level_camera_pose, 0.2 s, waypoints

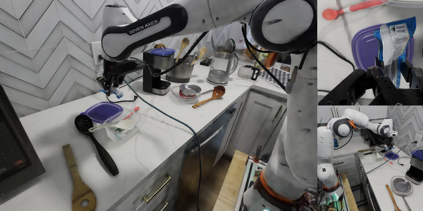R -198 340 644, -18 98 11, -60 -2 -80, 34. Camera 478, 3 53 85, 100 -5 0
R451585411482598511440498420034

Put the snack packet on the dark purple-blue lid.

R438591410479597511450499414000
